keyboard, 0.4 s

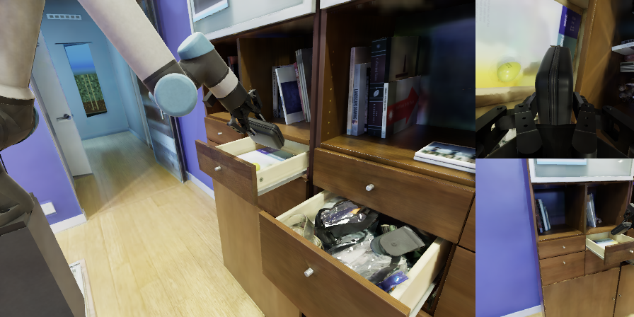R 43 177 703, 50 78 37, 58 -62 53, 42. Camera 587, -3 37 93, 100 9 0

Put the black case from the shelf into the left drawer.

> a21 f3 w19 k1 q1 x40
